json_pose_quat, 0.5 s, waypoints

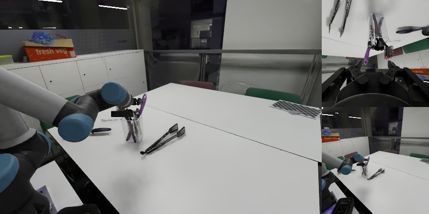R 522 44 287, 61 62 -50, -68 73 7, 85. Camera 107 -584 587, 65 63 -41, 68 -73 -6
{"arm": {"position": [0.522, 0.044, 0.287], "rotation": [0.451, -0.300, 0.813, 0.212], "gripper": 0.085}}

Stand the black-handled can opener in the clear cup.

{"arm": {"position": [0.523, 0.044, 0.289], "rotation": [0.452, -0.301, 0.813, 0.210]}}
